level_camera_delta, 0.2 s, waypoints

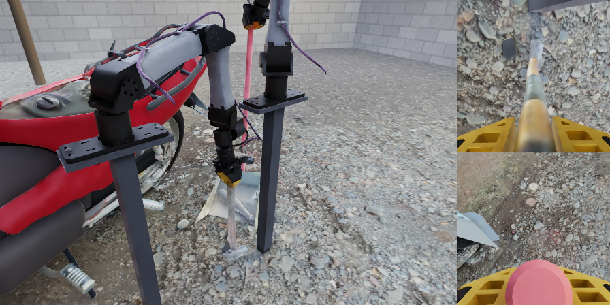R 90 74 1237, -24 67 71, 95 1 31, 23. L 6 535 784, 16 97 -16, 60 -23 -76, 22. Camera 853, 0 47 88, 100 0 0

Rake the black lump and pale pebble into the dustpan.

R500500500500500500477 L495510505504494497478
